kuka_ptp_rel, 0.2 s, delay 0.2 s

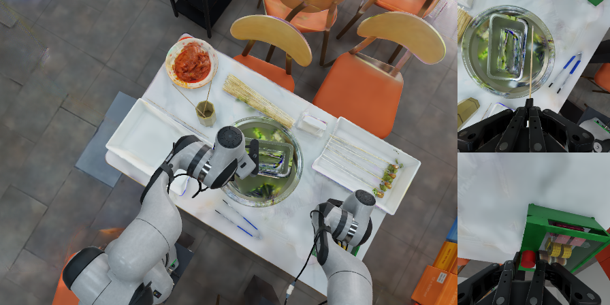R joints 17 19 -14 -125 -3 114 -13, 415 -282 80, -48 -15 -86, 31 -95 0, 33. L joints -9 -9 1 -132 -6 117 55, 448 199 248, -13 -9 -99, -85 -50 16, 2. Camera 352 144 1475, 12 8 -99, 52 -85 0

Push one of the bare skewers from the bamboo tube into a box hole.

R: GRIP(32.9)
L: PTP_REL {A1 -2.78, A2 1.24, A3 0.29, A4 -5.11, A5 -10.10, A6 5.86, A7 11.29}
L: GRIP(0.2)
